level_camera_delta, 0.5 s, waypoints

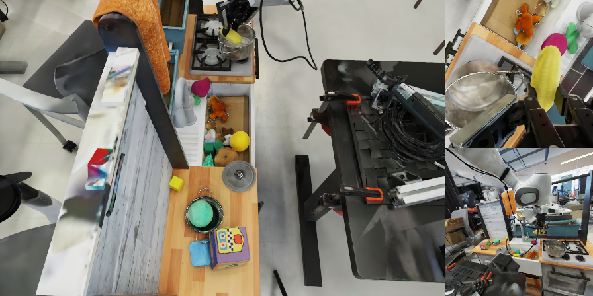R 20 586 677, -30 95 -10, -81 -31 -50, 27. Camera 775, 0 89 45, 100 0 0

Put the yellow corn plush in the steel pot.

R504516588499494493474
